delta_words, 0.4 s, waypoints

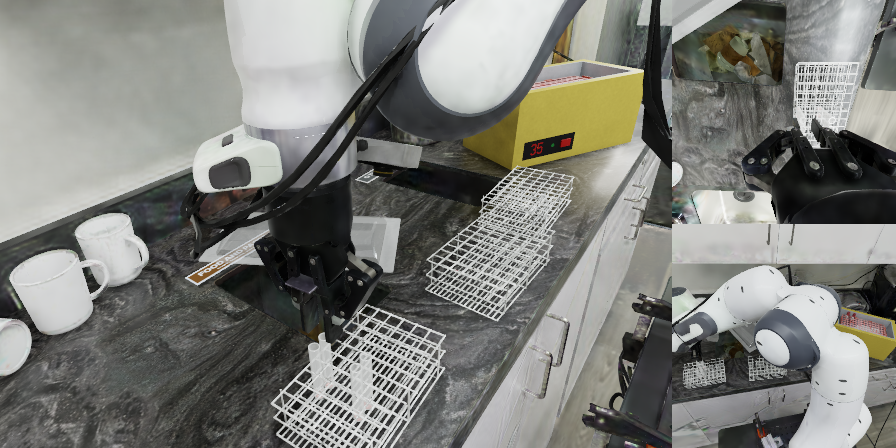R -35 315 356, 0 100 1, 81 0 -58, 27. Camera 414, -3 49 87, 100 7 0

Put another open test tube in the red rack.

R left 1 down 26 tipaway 0 close 1
